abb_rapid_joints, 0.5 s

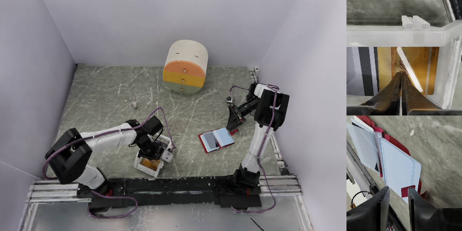R joints -17 135 95 -88 -39 -51, 292 -309 34, -27 74 -61, 21 -58 -79, 24. L joints -49 85 48 -45 26 62, 126 88 43, -25 -38 -89, -91 41 8, 0. Camera -175 35 938, 51 -5 -86, -3 -100 4
T_ROB_R: MoveAbsJ [-17.4,135.4,95.4,-88.2,-38.8,-50.8], vmax, fine, tool0;
T_ROB_R: g_MoveTo 23.8;
T_ROB_L: MoveAbsJ [-49.3,85.2,47.8,-44.5,25.6,62.3], vmax, fine, tool0;
T_ROB_L: g_MoveTo 0.0;

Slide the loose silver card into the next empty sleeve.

T_ROB_R: g_MoveTo 24.5;
T_ROB_L: MoveAbsJ [-50.3,82.4,43.7,-41.9,24.1,61.5], vmax, fine, tool0;
